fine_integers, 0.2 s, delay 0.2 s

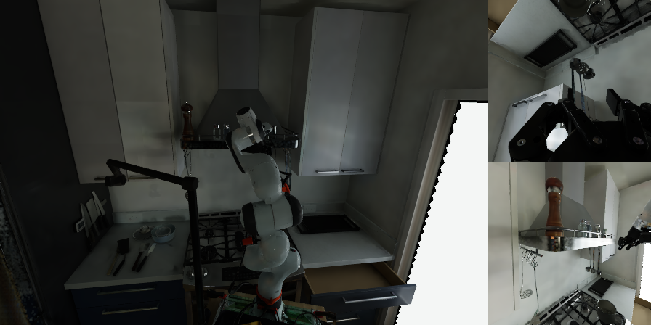R 384 85 734, 59 -26 -76, 38 92 -2, 52. Camera -803 -41 1051, 94 20 -29, 21 -98 1
38424,8458,73430,4636,24028,-2031,5191

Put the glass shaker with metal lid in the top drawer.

36032,19108,81080,757,22152,-297,5199
